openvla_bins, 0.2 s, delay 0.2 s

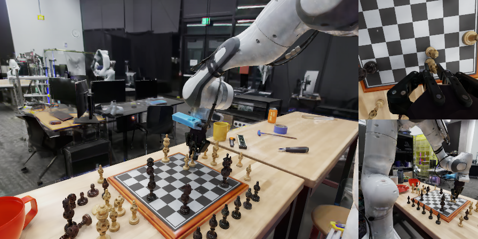R 59 152 811, -16 97 18, -57 -24 78, 20. Camera 420, 4 -97 -25

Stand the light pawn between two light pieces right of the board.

152 99 125 128 108 122 0
